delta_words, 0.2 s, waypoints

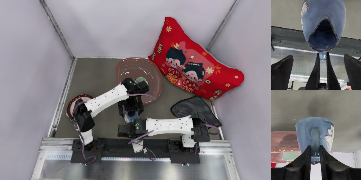R 6 832 243, -6 96 29, -97 1 -23, 15. L -13 798 293, -5 100 -3, 98 5 18, 87. Camera 977, 2 87 50, 100 -2 0

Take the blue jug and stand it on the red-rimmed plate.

R right 0 close 15 L right 3 down 15 away 9 tipaway 1 tipright 2 open 1
